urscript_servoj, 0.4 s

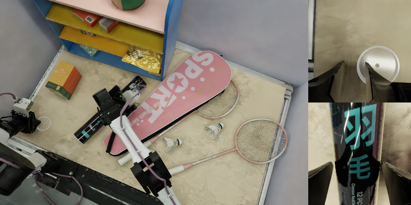R joints 57 143 123 -42 25 77, 352 169 36, 57 13 -81, -34 -87 -37, 79. L joints 72 73 27 -24 39 61, 144 485 20, 68 6 -73, 9 -100 0, 32. Camera 135 -106 1047, 27 11 -95, 39 -92 0
servoj([0.9967, 2.4948, 2.1552, -0.7354, 0.4403, 1.3369]) # right
rq_move(21) # right
servoj([1.2585, 1.2784, 0.4661, -0.4243, 0.6789, 1.0599]) # left
rq_move(161) # left

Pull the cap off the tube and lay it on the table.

servoj([1.0059, 2.4541, 2.1950, -0.8184, 0.4435, 1.3415]) # right
rq_move(18) # right
servoj([1.2498, 1.2060, 0.5375, -0.5757, 0.6693, 1.0511]) # left
rq_move(160) # left
